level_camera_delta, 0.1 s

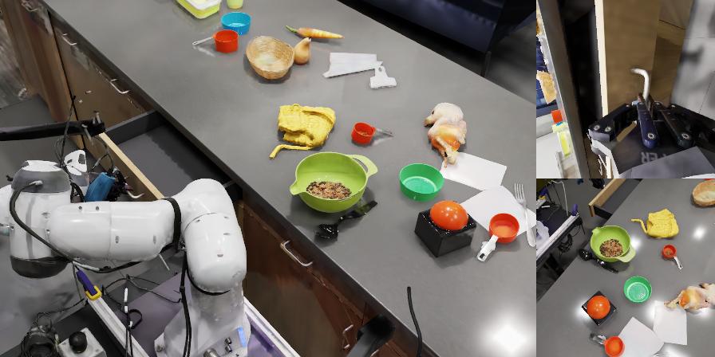R -420 1236 1292, 59 63 50, -49 77 -40, 9. Camera 1138, 0 68 74, 100 0 0

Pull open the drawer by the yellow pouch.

R458498467495504504491
